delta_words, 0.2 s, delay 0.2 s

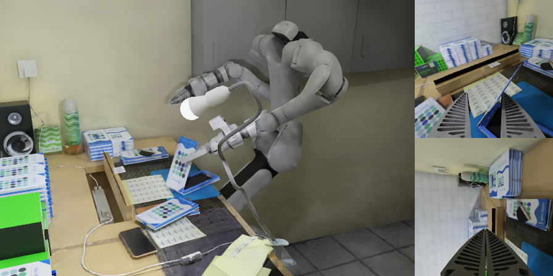R -171 553 1997, -86 39 -33, 36 92 13, 0. L -85 675 1624, -89 45 3, 12 17 98, 69. Camera 820, 0 34 94, 100 0 0

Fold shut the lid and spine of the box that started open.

R right 0 tipaway 0 L right 11 up 14 away 16 tipnear 7 cw 5 tipright 8 close 1
